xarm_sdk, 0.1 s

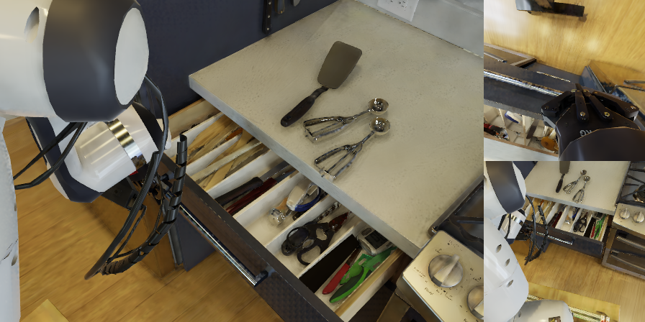R 431 301 -101, 17 -11 -98, -11 99 -13, 0. Camera 109 -211 660, 51 43 -74, 64 -77 0
arm.set_servo_cartesian([431.2, 300.7, -100.8, -172.6, 8.9, -172.4])
arm.set_gripper_position(0)

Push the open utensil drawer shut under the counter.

arm.set_servo_cartesian([522.7, 284.8, -99.0, -174.2, 14.6, -175.3])
